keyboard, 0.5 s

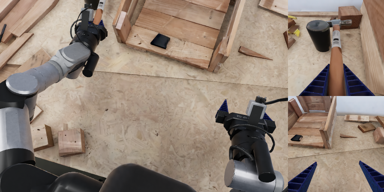R 310 868 192, 17 56 81, 98 0 -20, 103. L -190 1039 582, 15 50 85, 99 0 -17, 33. Camera 1120, 0 97 25, 100 0 0

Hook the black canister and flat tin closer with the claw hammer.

L> f28 x33
